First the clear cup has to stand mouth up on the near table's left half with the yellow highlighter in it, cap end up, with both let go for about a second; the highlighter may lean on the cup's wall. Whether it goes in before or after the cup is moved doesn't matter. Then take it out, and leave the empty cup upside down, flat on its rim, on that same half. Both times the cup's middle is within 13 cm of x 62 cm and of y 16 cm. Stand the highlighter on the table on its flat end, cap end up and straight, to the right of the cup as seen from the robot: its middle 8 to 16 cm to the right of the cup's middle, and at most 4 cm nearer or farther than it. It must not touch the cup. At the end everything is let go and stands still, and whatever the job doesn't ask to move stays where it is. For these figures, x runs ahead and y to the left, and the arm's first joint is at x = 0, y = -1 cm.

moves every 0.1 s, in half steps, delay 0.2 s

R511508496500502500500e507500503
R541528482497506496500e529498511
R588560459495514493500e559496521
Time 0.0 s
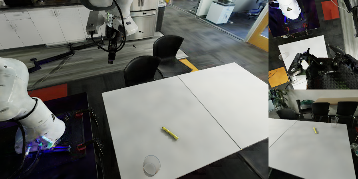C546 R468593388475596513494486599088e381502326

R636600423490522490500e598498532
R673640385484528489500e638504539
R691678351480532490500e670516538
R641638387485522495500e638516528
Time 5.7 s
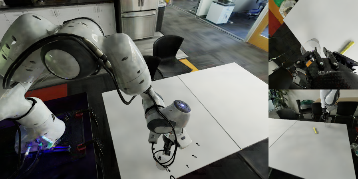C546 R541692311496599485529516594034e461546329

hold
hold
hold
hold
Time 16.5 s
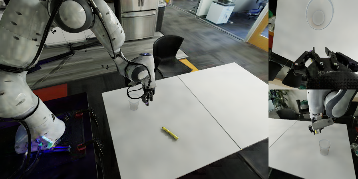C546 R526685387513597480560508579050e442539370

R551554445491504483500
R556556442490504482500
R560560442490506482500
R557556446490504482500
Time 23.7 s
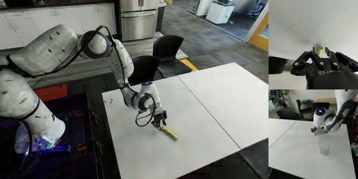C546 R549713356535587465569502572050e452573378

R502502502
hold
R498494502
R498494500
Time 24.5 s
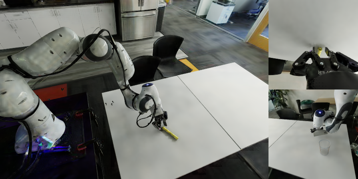C546 R551714356536587465569500572050e452576378

R496496499
R496496499
R496496499
R496496499
R496496499
R496496499
R496496499
R496496499
R498498498
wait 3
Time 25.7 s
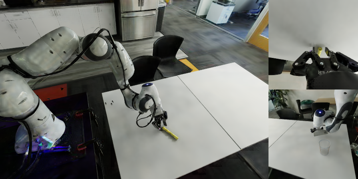C546 R551714356536587465569500572050e452575378

hold
R500500498500500500460
R500500498500500500460
R500500498500500500460
R502498500500500500464
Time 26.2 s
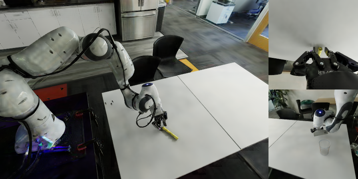C546 R550714356536587465570500572042e452575378

R502498500500498500474
R502498500500498500482
R500500500500500500482
R500500500500500500482
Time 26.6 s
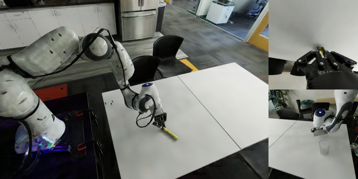C546 R550714356536587465570500572018e452575378

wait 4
R500484500
R500470500
R491434508507504507490
R483406516517508515490
R470384524526512528490
R459372530533514534490
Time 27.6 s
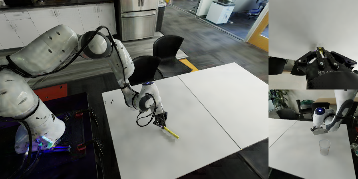C546 R551710356535587466570499571018e452570376

R452368536540514539490
R443374542544514538490
R434386547546514538490
R429398553546512538490
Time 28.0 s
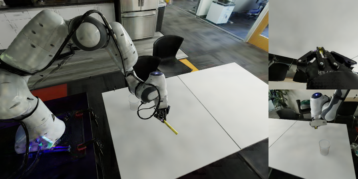C546 R548693360520595476576500565018e454551364

R426412557548512536490
R426420559547512534490
R426428561547514534490
R426432561547514532490
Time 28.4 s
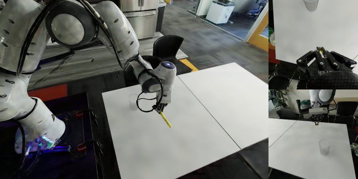C546 R539677367502600498581500559018e451535349

R429436563549514531490
R429438565550514529490
R429442565550514529490
R429446565550514527490
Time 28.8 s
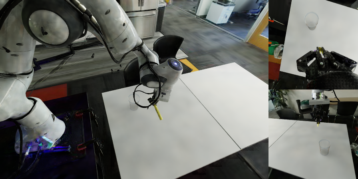C546 R529666376487597520585500553018e448528340

R450462548538510519490
R451464550538510517490
R446462557542512518490
R458470547536510516490
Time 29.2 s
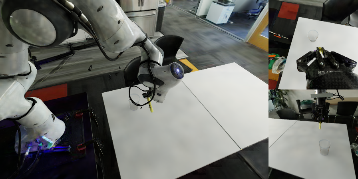C546 R520659383477588541588501548018e445525334

R454470548538512515490
R451470552540514517490
R460474546535512514490
R464476544533512512490
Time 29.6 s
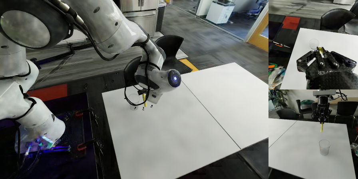C546 R512656391472578556590501544018e445524331

R467476541533512512490
R469478541532512510490
R478482533526510509490
R485484527524510508490
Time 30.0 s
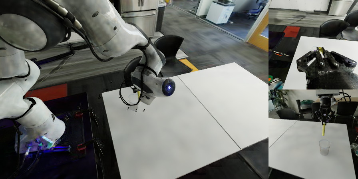C546 R505653397470567568592501540018e444523328

R491484526522508506490
R495486525519508504490
R496488523519508504490
R498490523517508505490
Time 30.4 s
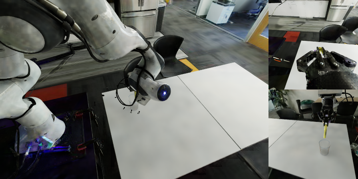C546 R500652400469560574592501538018e444523327

R503492518515508505490
R505494517515508505490
R503494518517510505490
R507496517515508503490
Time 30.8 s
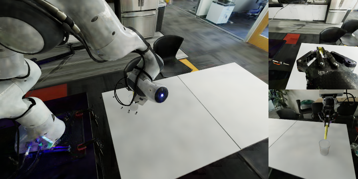C546 R498651402468556577593501538018e444523326

R511498512513508502490
R514498511511506502490
R516498511509506502490
R516498511508506500490
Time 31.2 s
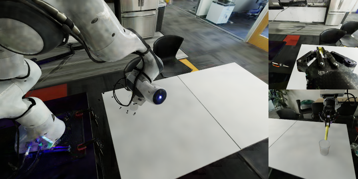C546 R496650403468553578593501537018e444523326

R518498511508506500490
R516498509508506500490
R513500506506504501490
R511500504
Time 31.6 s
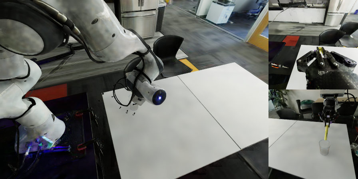C546 R497650404469552580593500536018e444524326

R509500504
R507498503
R503498504
hold
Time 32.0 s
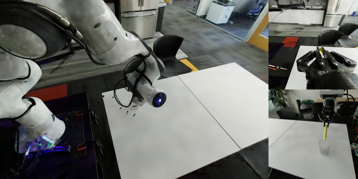C546 R498650404470550582594500534018e446525325

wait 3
R498516498
R498530498
R498560498
R500586500
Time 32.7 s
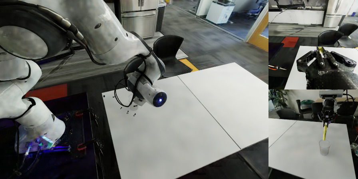C546 R499650404470549582594500534018e446526325

R506590499
R508602498
R510606498
R510598500
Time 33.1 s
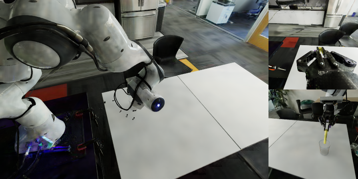C546 R497658405470548582594501534018e451531324

R510596500495500497490
R510588500495500497490
R510580498493500497490
R510570498493500495490
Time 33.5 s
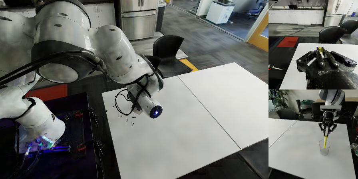C546 R497671405470547583594501534018e457539323

R509560496493498495490
R507552497493498495490
R507546495493498495490
R505542495493498495490
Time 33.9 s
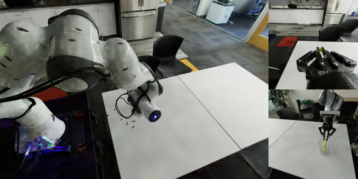C546 R498679405470547583594501533018e461546323

R505538493493498495490
R503536493493498495490
R503536493493498495490
R503534493493498497490
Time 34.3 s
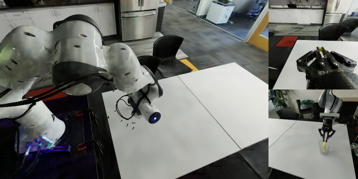C546 R498682405471547583594501533018e462549323

R503530493493496497490
R503526493493496495490
R501522494493496495490
R501520494491496496490
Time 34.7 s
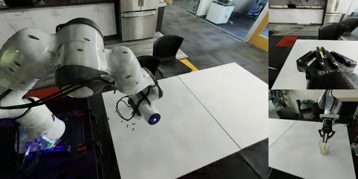C546 R498684405471547584595501533018e463550323

R501518494491496498490
R500518492491496498490
R499516494493498497490
R499512496
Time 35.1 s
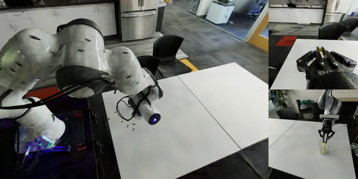C546 R498685405471547583594500533018e463551323

R499506496
hold
hold
hold
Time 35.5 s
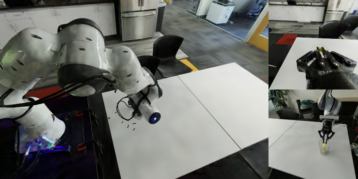C546 R498687405471550582594500534018e464551325

hold
R498498500500500500514
R498498500500500500514
R498498500500500500514
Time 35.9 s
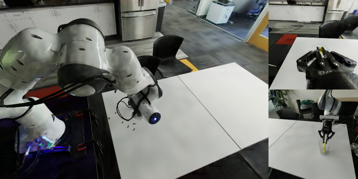C546 R498687404471550581594500534018e464551324

R498498500500500500507
hold
hold
hold
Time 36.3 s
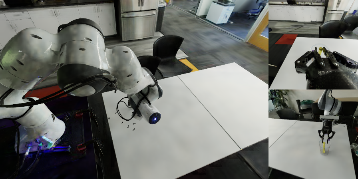C546 R498687404471550581594500534032e464551324

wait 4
R498494500498500500507
R498492500496500499507
R498486500489500496505
R498480498481500496500
R496480499474500493500
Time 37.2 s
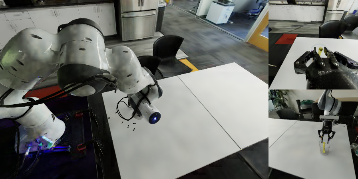C546 R499687405471551581594499534040e463550325

R494480499468500492500
R492488500468500492500
R489494498468500492500
R489502494475500495500
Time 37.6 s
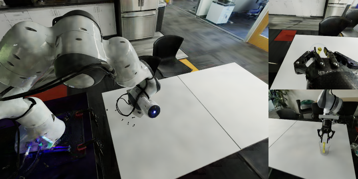C546 R500686405474560575594499534040e461546328

R490506490481500498500
R493504487488500500500
R497504484492500502500
R499500486494502501500
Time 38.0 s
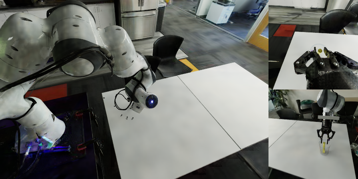C546 R499687406476569568594499535040e459542333

R498498488
R497498493
R497496494
R497496494
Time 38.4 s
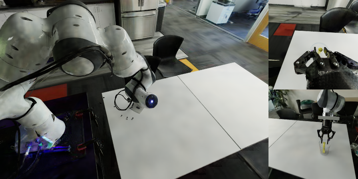C546 R499688405476570567594499535040e459542334

R497494496
R498496498
hold
hold
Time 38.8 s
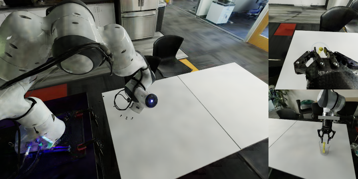C546 R498687404476571566594500534040e458541334

hold
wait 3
R505500505502500500495
R505500507502500500495
R508500509
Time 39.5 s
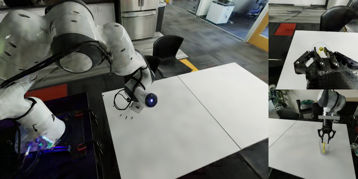C546 R498687404476571566594500534039e458541335

R508500509
R508500509502500500466
R510500508502500500466
R510500508502500500469
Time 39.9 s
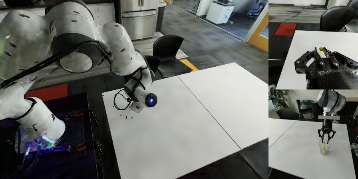C546 R498687404476571566594500534033e458541335

R510500508502500500479
R507502507502500500482
R503502506502500502482
R501504504500500502482
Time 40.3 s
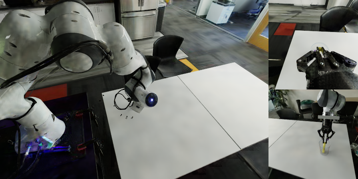C546 R499687405476571566594500534018e458541335

R500504502
R498504502
hold
hold
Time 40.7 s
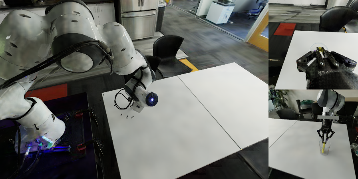C546 R499687405476571566594500534018e458541335

R500484498
R500466498
R500424498
R497384494
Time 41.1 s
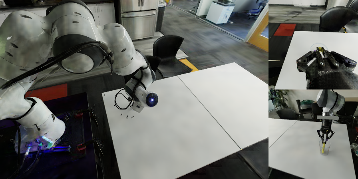C546 R499687406476571566594500534018e458541335

R494350491
R485334485
R485334476
R490342467494498499490
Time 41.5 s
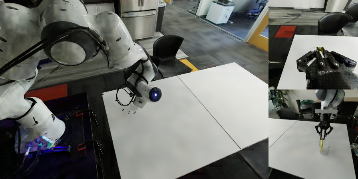C546 R503674408476569568594500533018e453534335

R513388451
R535434438
R539472439
R552502443
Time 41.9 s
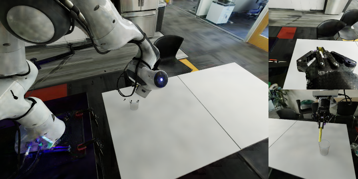C546 R506652407476570567594499534018e443522334

R564518451
R562524462
R567538465
R570548464
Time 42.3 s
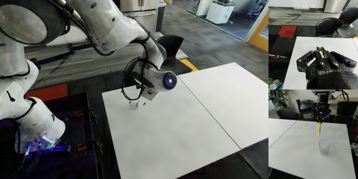C546 R513651398477571566594500533018e444523332

R563548469
R567552469
R569554466
R563548469
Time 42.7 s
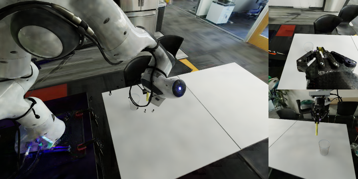C546 R522657393477571566594500533018e450530330

R560558472
R556568475
R547564481
R534572487
